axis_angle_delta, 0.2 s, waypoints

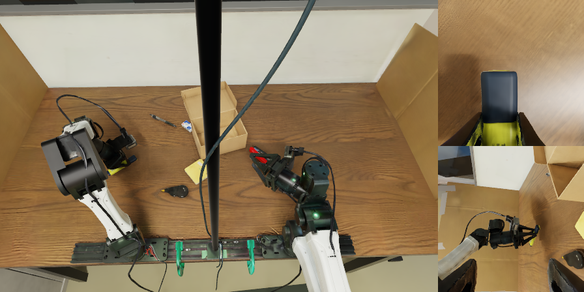R 196 -122 242, 66 74 -13, 3 -21 -98, 52. L 313 331 53, 16 -38 -91, -80 -59 10, 24. Camera -190 -2 907, 55 -2 -83, -2 -100 1

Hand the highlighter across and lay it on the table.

right position: 1.4 0.8 1.1; rotation: 0.81 0.54 -0.22 15.6; gripper: 5.2
left position: 1.2 -4.1 5.9; rotation: -0.82 0.18 0.55 10.8; gripper: 1.8
